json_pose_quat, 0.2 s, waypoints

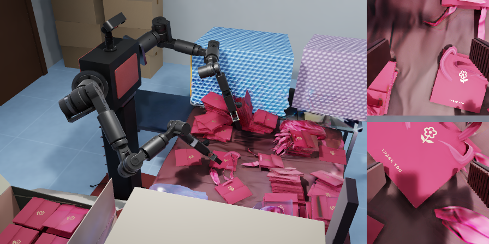R 522 -49 44, 49 43 -76, 80 -58 18, 85. L 598 120 169, 36 8 -93, 36 -93 6, 84. Camera 866 -1473 1280, -28 77 -56, 94 34 0
{"right": {"position": [0.522, -0.049, 0.044], "rotation": [0.076, -0.821, -0.453, -0.339], "gripper": 0.085}, "left": {"position": [0.598, 0.120, 0.169], "rotation": [0.005, -0.965, -0.186, -0.185], "gripper": 0.084}}

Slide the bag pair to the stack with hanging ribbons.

{"right": {"position": [0.521, -0.049, 0.042], "rotation": [0.089, -0.821, -0.439, -0.354], "gripper": 0.086}, "left": {"position": [0.600, 0.123, 0.175], "rotation": [0.009, -0.964, -0.190, -0.186], "gripper": 0.085}}
